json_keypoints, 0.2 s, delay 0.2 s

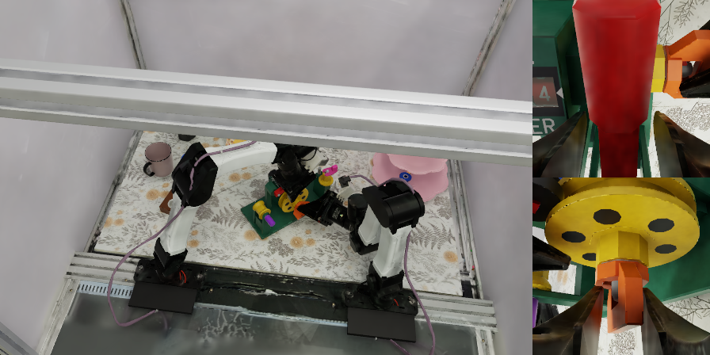R 238 -67 80, 56 81 -17, 37 -43 -82, 24. L 264 -19 118, 21 -25 -95, -76 -65 1, 43. Camera -585 -59 1262, 62 8 -78, 13 -99 0
{"right": {"points": [171.0, -164.5, 101.2, 229.7, -57.6, 98.6, 246.1, -76.6, 62.1]}, "left": {"points": [239.3, 11.7, 231.1, 240.2, -39.3, 118.1, 287.6, 1.8, 117.3]}}

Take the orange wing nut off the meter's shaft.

{"right": {"points": [168.9, -165.1, 99.7, 231.0, -62.9, 85.8, 238.3, -71.5, 69.3]}, "left": {"points": [239.1, 11.6, 231.1, 240.0, -39.6, 118.0, 287.8, 2.0, 117.3]}}
